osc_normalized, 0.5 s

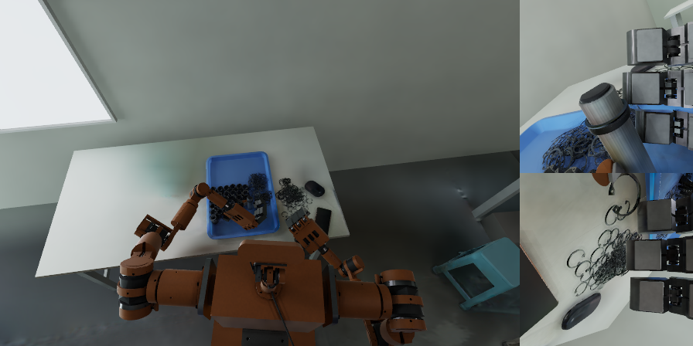R 413 -143 64, 54 -3 -84, -84 9 -54, 32, tips -132 -55 130, -138 -97 125, -108 -119 125, -86 -144 112. L 540 106 66, 98 -18 -11, -15 -97 20, 25, tips -135 63 126, -131 103 123, -96 118 121, -72 142 109. Camera -166 12 1399, 56 4 -83, 6 -100 0

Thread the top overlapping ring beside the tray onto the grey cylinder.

[0.028, 0.012, 0.021, 0.000, 0.000, 0.000, 0.45, 0.000, 0.000, 0.000, 0.000, 0.000, 0.000, 0.000, 0.000, 0.000, 0.000, 0.000, 0.000, 0.000, 0.000, 0.000, 0.000, 0.000, 0.000, 0.60, 0.000, 0.000, 0.000, 0.000, 0.000, 0.000, 0.000, 0.000, 0.000, 0.000, 0.000, 0.000]
